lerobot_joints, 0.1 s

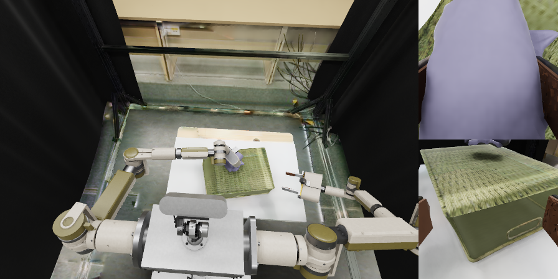R joints -40 7 -85 -1 -65 53, 381 -427 160, 29 92 -27, 95 -30 0, 84. L joints 12 101 -74 -64 72 -40, 479 -138 185, 25 -27 -93, -73 -68 0, 65. Camera -102 -47 1304, 53 4 -85, 7 -100 0
{"right_j1.pos": -39.7, "right_j2.pos": 7.5, "right_j3.pos": -84.7, "right_j4.pos": -1.4, "right_j5.pos": -64.6, "right_j6.pos": 53.2, "right_grip.pos": 100, "left_j1.pos": 12.4, "left_j2.pos": 100.8, "left_j3.pos": -73.6, "left_j4.pos": -63.8, "left_j5.pos": 71.6, "left_j6.pos": -39.5, "left_grip.pos": 77}

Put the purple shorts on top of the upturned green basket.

{"right_j1.pos": -39.7, "right_j2.pos": 7.5, "right_j3.pos": -84.7, "right_j4.pos": -1.4, "right_j5.pos": -64.6, "right_j6.pos": 53.2, "right_grip.pos": 100, "left_j1.pos": 15.8, "left_j2.pos": 103.5, "left_j3.pos": -71.5, "left_j4.pos": -60.4, "left_j5.pos": 71.4, "left_j6.pos": -40.0, "left_grip.pos": 29}
